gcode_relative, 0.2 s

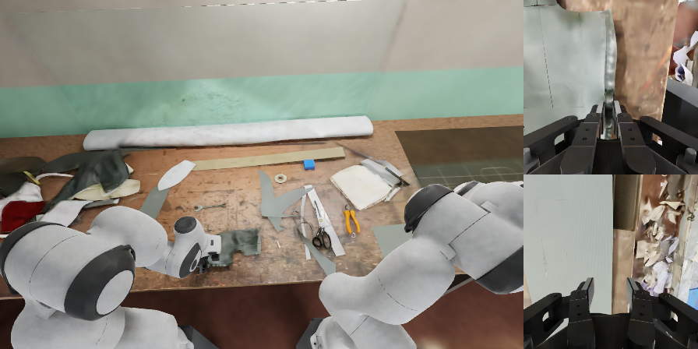R 255 -818 153, -1 0 -100, -100 -4 1, 38. L 279 183 44, 0 0 -100, -100 -3 0, 10. Camera -125 -51 1063, 65 -1 -76, -5 -100 -2

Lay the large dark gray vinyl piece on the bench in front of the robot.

T1 G91 G1 X0.0 Y0.0 Z0.0 A0.0 B0.0 C0.0 S38.4
T2 G91 G1 X-4.6 Y0.1 Z-3.8 A0.2 B0.4 C-0.6 S0.0
